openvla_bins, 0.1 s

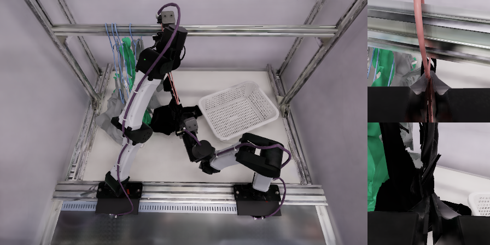R -10 -23 860, -32 -91 27, 95 -31 10, 4. L -73 -284 774, -19 -65 73, 98 -15 13, 4. Camera 957, -1 -50 -87

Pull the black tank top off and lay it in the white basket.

128 128 128 128 128 128 0 128 128 128 127 128 128 0
